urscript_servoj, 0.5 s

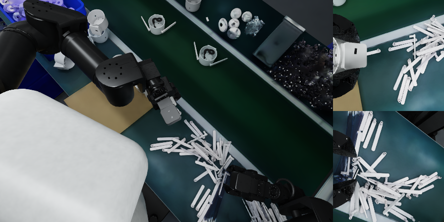R joints -79 -81 109 -114 -6 0 57, 290 -289 131, -13 32 -94, 91 42 2, 45. L joints -65 42 -90 -135 -22 70 -72, 355 65 189, 14 -16 -98, -90 39 -19, 51. Camera 181 -77 896, 20 17 -96, 66 -75 0
servoj([-1.3798, -1.4205, 1.9038, -1.9968, -0.1118, -0.0047, 0.9932]) # right
rq_move(130) # right
servoj([-1.1321, 0.7331, -1.5715, -2.3608, -0.3809, 1.2291, -1.2651]) # left
rq_move(114) # left

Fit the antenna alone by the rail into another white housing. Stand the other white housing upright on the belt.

servoj([-1.1604, -1.1271, 1.7545, -1.0993, 0.0185, -0.7673, 1.0043]) # right
rq_move(115) # right
servoj([-1.3729, 0.3904, -1.7330, -1.5148, -0.3008, 1.0043, -1.4563]) # left
rq_move(162) # left
